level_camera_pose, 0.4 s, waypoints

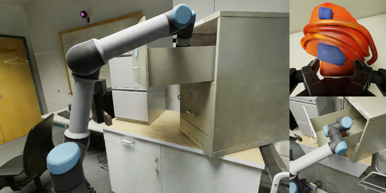R 209 38 872, 1 82 58, 100 0 -1, 72. Camera 563, -1 23 97, 100 6 0
R552510468501582558600500499072

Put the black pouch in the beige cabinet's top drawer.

R550490460501580560599507488072
